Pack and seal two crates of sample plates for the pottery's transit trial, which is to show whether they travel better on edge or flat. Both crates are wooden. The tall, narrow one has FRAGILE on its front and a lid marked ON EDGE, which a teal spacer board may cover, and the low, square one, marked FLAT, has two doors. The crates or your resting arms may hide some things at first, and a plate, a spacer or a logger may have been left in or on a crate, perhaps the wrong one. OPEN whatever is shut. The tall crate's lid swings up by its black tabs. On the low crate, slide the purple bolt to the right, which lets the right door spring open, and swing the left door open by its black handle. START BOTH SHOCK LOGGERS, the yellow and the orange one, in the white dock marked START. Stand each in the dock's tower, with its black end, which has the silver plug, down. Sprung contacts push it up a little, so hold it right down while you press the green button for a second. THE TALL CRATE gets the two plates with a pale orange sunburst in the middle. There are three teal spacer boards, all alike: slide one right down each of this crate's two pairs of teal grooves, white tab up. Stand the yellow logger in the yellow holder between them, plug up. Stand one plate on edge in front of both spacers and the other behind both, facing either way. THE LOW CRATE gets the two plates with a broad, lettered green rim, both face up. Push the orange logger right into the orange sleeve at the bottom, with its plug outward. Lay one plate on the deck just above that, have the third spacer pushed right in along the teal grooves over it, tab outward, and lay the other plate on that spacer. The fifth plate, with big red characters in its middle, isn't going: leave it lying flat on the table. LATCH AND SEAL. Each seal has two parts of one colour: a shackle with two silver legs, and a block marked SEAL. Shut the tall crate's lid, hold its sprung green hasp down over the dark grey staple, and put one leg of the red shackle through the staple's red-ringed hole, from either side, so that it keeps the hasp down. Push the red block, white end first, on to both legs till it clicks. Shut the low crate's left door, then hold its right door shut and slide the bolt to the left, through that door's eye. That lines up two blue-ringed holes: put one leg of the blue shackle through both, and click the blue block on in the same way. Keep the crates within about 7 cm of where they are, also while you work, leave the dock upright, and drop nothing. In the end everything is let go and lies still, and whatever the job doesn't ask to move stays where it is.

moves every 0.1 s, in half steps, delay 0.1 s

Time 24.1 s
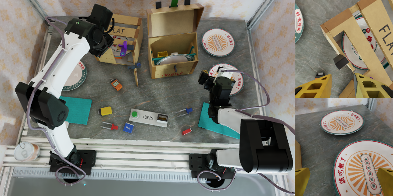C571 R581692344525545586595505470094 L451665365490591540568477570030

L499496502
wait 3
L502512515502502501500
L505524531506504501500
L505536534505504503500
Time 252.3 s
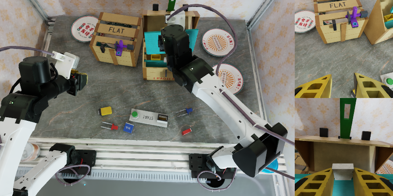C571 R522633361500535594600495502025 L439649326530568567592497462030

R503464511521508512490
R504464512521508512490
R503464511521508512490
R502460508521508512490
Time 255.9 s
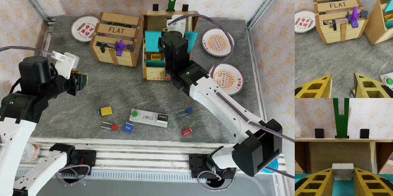C571 R523637362503529596600500497025 L439649326530568567592497462030

R498506508507498509490
R498500508507498509490
R499506509507500509490
R502508508505500508490
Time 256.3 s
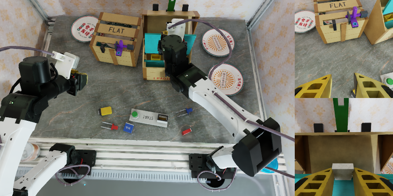C571 R523640362503528596600502497025 L439649326530568567592497462030

R502508508505500508490
R504506509505500508490
R503500511505500508490
R503496511506500506490
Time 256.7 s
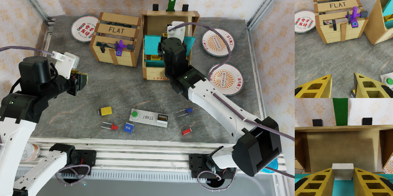C571 R523642362502528596600504497025 L439649326530568567592497462030

R503494511504500505490
R502496508
R502496508
R502496508
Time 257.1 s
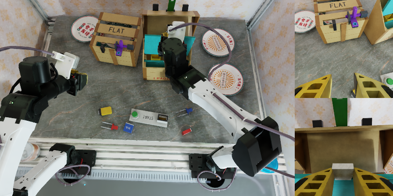C571 R523642362502527596600505497025 L439649326530568567592497462030

R502496508
R500498507
R500500504
R498502503
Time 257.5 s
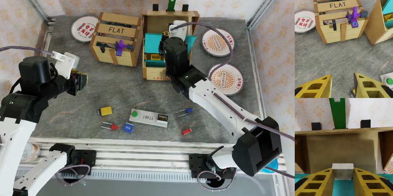C571 R523641363502526596600506497025 L439649326530568567592497462030

R498502503
R499504502
R499504502
R499504502
R499504502
R499504502
hold
R499504502
R499504502
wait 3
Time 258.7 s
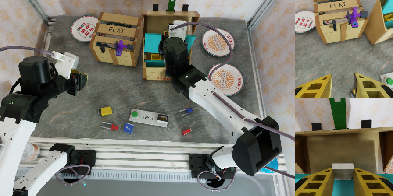C571 R523642363501526596600506497025 L439649326530568567592497462030

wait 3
R499504502
R498510503498500499490
R498512503
R498516503497500498490
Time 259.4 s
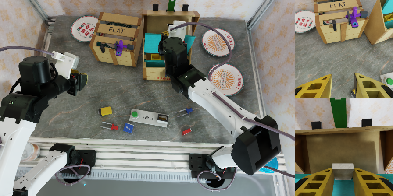C571 R523643364501527596600506497025 L439649326530568567592497462030

R498516503
R498514503
R499510502
R500506500
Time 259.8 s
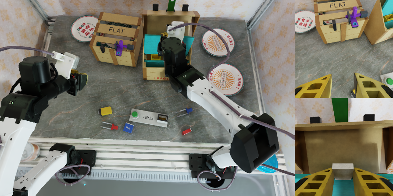C571 R523645364502528596600505497025 L439649326530568567592497462030

R498504499
R498506499
R500504500
R498504499
R498504499
R500504500
R500504500
R498504499
R498504499
R498504499
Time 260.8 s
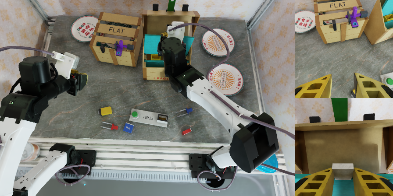C571 R523645364502528596600505497025 L439649326530568567592497462030

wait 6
R513502498
R524502498
R523502497
R523502497
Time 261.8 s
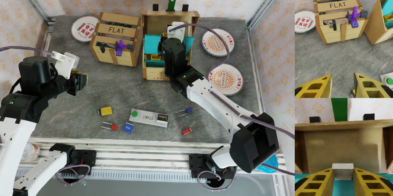C571 R523645364502527596600505497025 L439649326530568567592497462030

R515510498496500495490
R509520496497498493490
R509528496498498492490
R508534495496500491490
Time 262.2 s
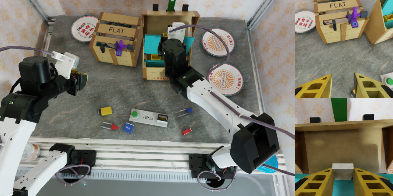C571 R523645364501525597600506497025 L439649326530568567592497462030

R508534495495500490490
R506540494493500489490
R506546494491500488490
R503550495489500487490
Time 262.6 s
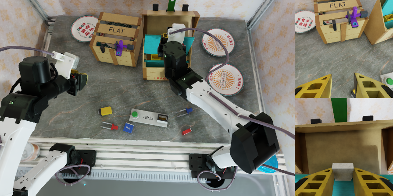C571 R523645364501522598600506497025 L439649326530568567592497462030

R498550496488500488490
R493548496487500487490
R490548497487500487490
R494548499486500489490
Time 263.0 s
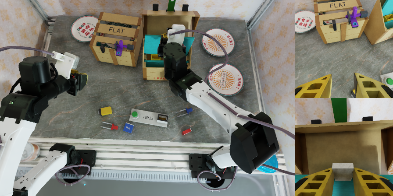C571 R523645364502520598600506497025 L439649326530568567592497462030

R497548498486500489490
R498546499486498489490
R498546499486498489490
R497546498486498489490
R497546498486498489490
R498546499486498489490
R498546499485498491490
R501508494490498494490
R503472490495498497490
R504462489497498498490
R506450490
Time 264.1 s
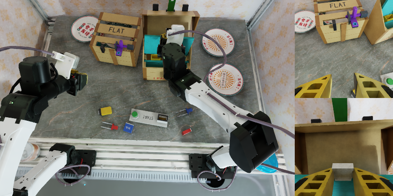C571 R522645364503521598600505496025 L439649326530568567592497462030

R508436491502500501490
R509426489505500503490
R508436491505500503490
R507444492505500503490
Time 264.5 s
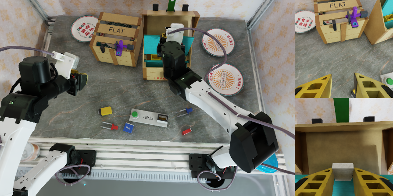C571 R522645364502522597600504497025 L439649326530568567592497462030

R506450494
R504456498
R501460498
R501458498
R502458497
R502458497
R501458498
R501458498
R501460498
R502464497
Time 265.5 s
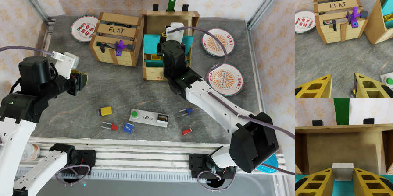C571 R522643364502522597600504497025 L439649326530568567592497462030

R503472495
R501476494
R500484496
R498494499
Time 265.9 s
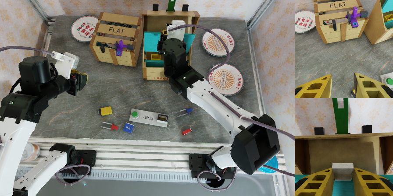C571 R522640364502520598600505497025 L439649326530568567592497462030

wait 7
R502508501
R504514500
R505520499497500501490
R505524499
R505524499
R505524499
R505524499
R505524499
R504522498
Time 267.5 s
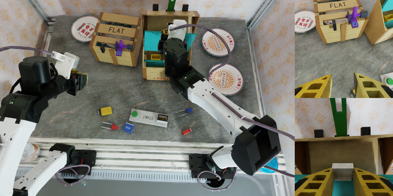C571 R523640364502520598600506497025 L439649326530568567592497462030

R502516497
R501508498
R503504499
hold
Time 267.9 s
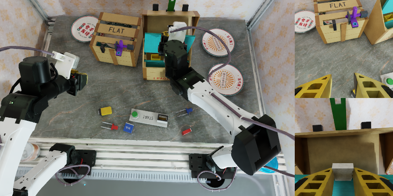C571 R523642364502521598600507497025 L439649326530568567592497462030

hold
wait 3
R505500499
R508500498
R507500500
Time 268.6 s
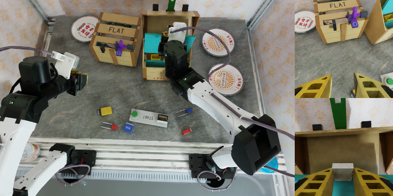C571 R523642363501521598600507497025 L439649326530568567592497462030

R507496500
R507492500
R507492500
R507492500
R506492501
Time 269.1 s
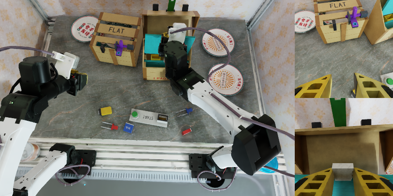C571 R523643363502522598600506497025 L439649326530568567592497462030

R504494500
hold
hold
hold
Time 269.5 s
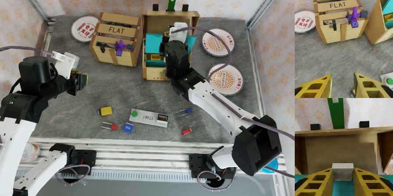C571 R524642363502521598600506497025 L439649326530568567592497462030

hold
R497506501
R496512502497500501490
R498514503
R497520505496500500490
R494526506
R496526507494500499490
R496526507
R496526507
R496526507
R496526507
R496526507
R497524505
R497520505
R499510502
R500506500
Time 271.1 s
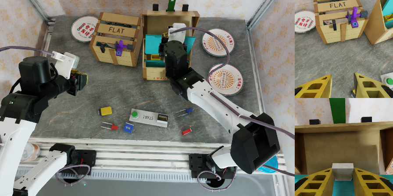C571 R523645364502523597600505497025 L439649326530568567592497462030

hold
hold
R513500498
R524500498
R523500497
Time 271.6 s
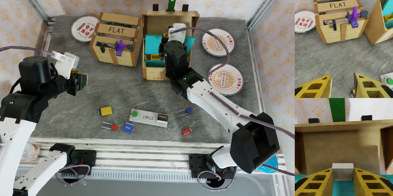C571 R524645364502523597600506497025 L439649326530568567592497462030

R517500494
R511510493500500496490
R505518491501500494490
R502526492502500492490
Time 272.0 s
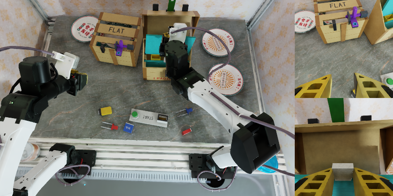C571 R524645364501523597600506497025 L439649326530568567592497462030

R500534493501500491490
R500534493498500492490
R499538495498500492490
R497542493496500491490
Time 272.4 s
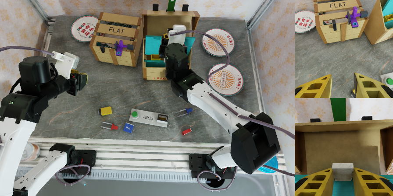C571 R524645364501520598600505498025 L439649326530568567592497462030

R496546495496500491490
R490546497495502492490
R487544499493502491490
R487544499492502493490
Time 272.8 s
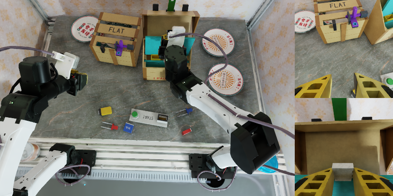C571 R523646364501518598600504498025 L439649326530568567592497462030

R489532496494500494490
R494512494
R493506491
R493506491
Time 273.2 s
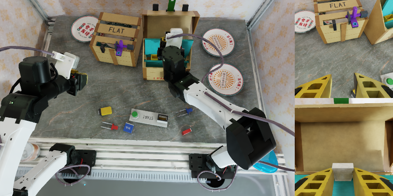C571 R523650364502521598600502497025 L439649326530568567592497462030

R493506491
R495506492
R495506492
R494506494
R496506495
R496506495
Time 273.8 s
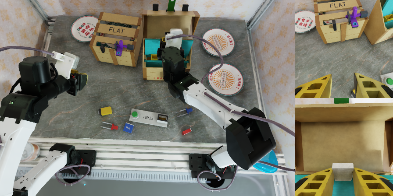C571 R523651364503520598600502497025 L439649326530568567592497462030

R496506495
R498506496
R498504496
R499504497
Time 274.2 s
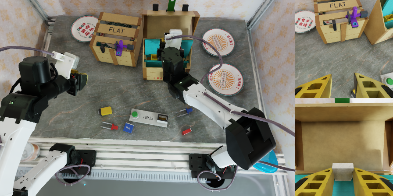C571 R522651364503520598600501497025 L439649326530568567592497462030

R498504499
R498504499
R498504499
R498504499
R498504499
hold
R498504499
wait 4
R501524498
R501546498500500500490
R501566498
R500574500
R500578504
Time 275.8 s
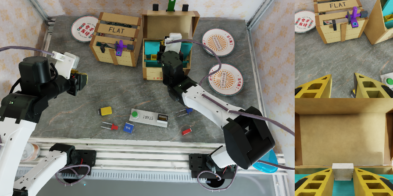C571 R522655363503520598600502497026 L439649326530568567592497462030

R501580505
R500584504
R501596503489500498490
R502604504485500498490
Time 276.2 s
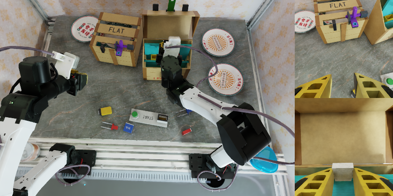C571 R522657363504514599600502496025 L439649326530568567592497462030

R503598502485498498490
R502586501488498497490
R503568499491498499490
R503570499489498498490
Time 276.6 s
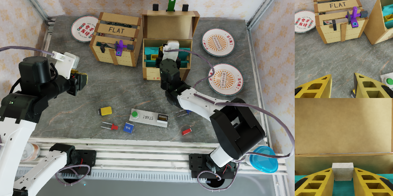C571 R522663363504516599600502495025 L439649326530568567592497462030

R503572499489498498490
R501576503488498497490
R500582504488498497490
R500578504486498496490
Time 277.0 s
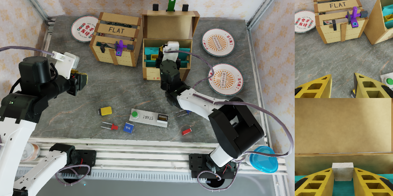C571 R522668363505517598600501495025 L439649326530568567592497462030

R501550503492498498490
R501530503
R501526503
R501526503
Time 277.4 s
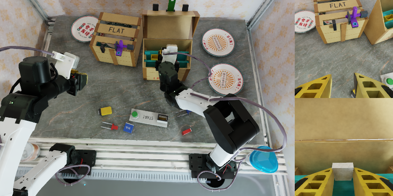C571 R522671363505519598600501495025 L439649326530568567592497462030

R501526503
R501526503
R501518503
R501510503
R501508503
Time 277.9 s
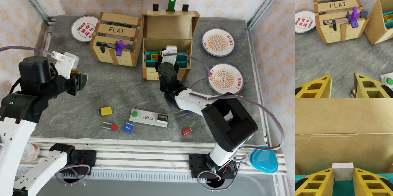C571 R522673363505520598600501495025 L439649326530568567592497462030

R499506502
R499504502
R499504502
R501486498500498500514
R502468497502500501509
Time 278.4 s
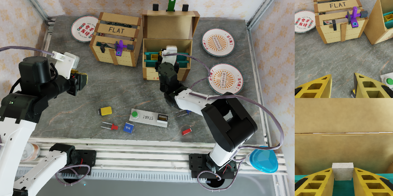C571 R522673363505520598600501495025 L439649326530568567592497462030

R501444498502500501508
R509420501
R509404477503502502500
R507386457509502505500
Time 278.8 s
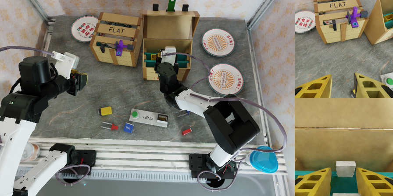C571 R521674361503526597600498498034 L439649326530568567592497462030

R507382462515502509500
R488404458516488508500
R464430455517474503500
R471444466513478501500
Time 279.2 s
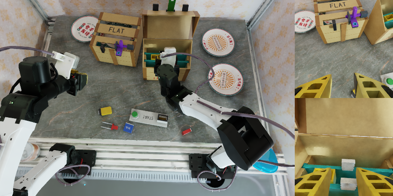C571 R519668354498528596600497503034 L439649326530568567592497462030

R462444470514472499500
R455438473518466501500
R447442464518458501500
R439442461518452501500
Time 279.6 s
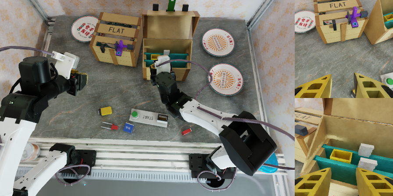C571 R512673346482533593598494521034 L439649326530568567592497462030

R436438464520450502507
R432432466521448503507
R432438466521448503508
R433442464519448504500
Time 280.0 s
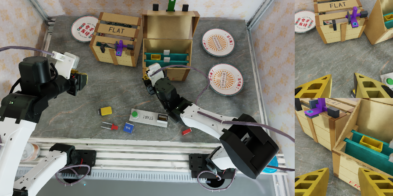C571 R502678338461540583588491546041 L439649326530568567592497462030

R435446465519448504507
R436450466517448503505
R436460466515446502507
R433472467512444500500
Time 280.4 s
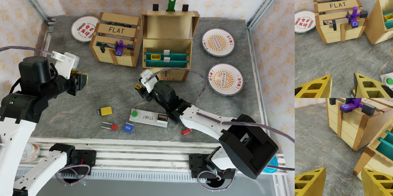C571 R493681331441543568573491568050 L439649326530568567592497462030

R433480467510444499505
R430484469510444499500
R427474475511444502500
R424466480511444504500
